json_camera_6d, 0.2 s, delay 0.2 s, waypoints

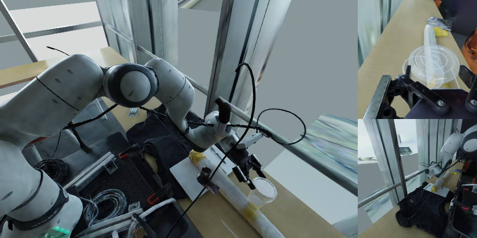R 323 261 670, 50 81 -31, -76 24 -61, 86. Camera 804, 0 -72 -69
{"arm": {"position": [0.323, 0.261, 0.670], "rotation": [0.417, -0.540, -0.731, -0.757, 0.238, -0.608], "gripper": 0.086}}

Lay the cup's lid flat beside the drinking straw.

{"arm": {"position": [0.299, 0.272, 0.667], "rotation": [0.407, -0.535, -0.741, -0.758, 0.254, -0.600], "gripper": 0.074}}
